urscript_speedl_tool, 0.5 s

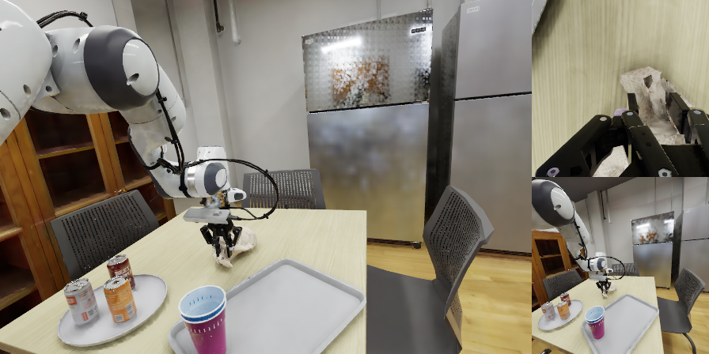R -185 438 790, -3 100 -1, -96 -3 27, 34. Camera 490, -3 25 97, 99 11 0

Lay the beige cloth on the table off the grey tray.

speedl(in_tool([0.002, -0.001, 0.007, 0.00, -0.01, 0.00]), a=5)
rq_move(255)
